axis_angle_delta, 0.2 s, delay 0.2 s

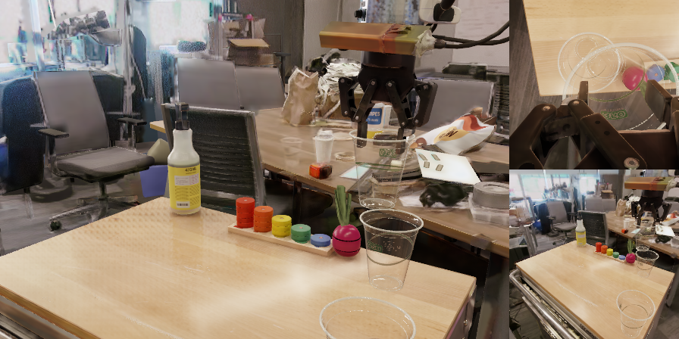R 704 -156 223, 0 0 -100, 0 100 0, 56. Camera 28 -418 384, 78 57 -27, 59 -81 0

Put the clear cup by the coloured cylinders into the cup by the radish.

position: 0.6 -1.2 0.0; rotation: 0.25 0.63 0.74 0.2; gripper: 5.6
